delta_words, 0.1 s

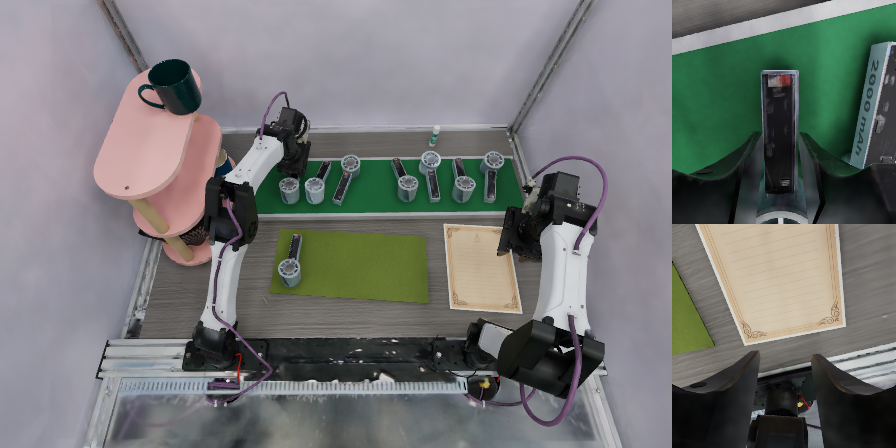R 393 781 363, 9 94 32, 96 0 -30, 43. L -138 903 694, 9 89 44, 98 0 -20, 29. Camera 966, -2 87 49, 100 2 0

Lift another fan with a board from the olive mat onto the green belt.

R right 0 tipaway 0 open 1 L left 3 up 8 away 3 tipaway 1 ccw 1 close 14
